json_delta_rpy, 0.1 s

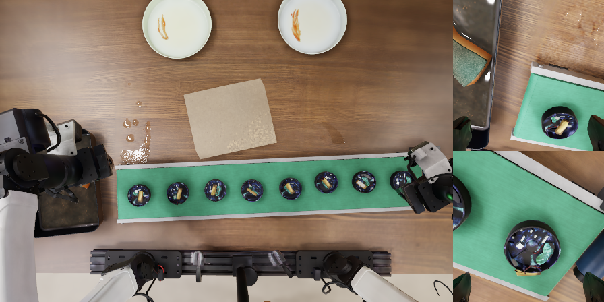R 221 -417 93, 0 0 -100, 51 -86 -1, 83. L 255 333 138, -1 0 -100, 31 -95 0, 82. Camera 288 32 749, 1 0 -100, 0 -100 0

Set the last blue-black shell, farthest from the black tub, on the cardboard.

{"right": {"position": {"x": -0.9, "y": 1.4, "z": -2.2}, "rotation": {"roll": 0.1, "pitch": 0.2, "yaw": 0.0}}, "left": {"grip": 0.88}}
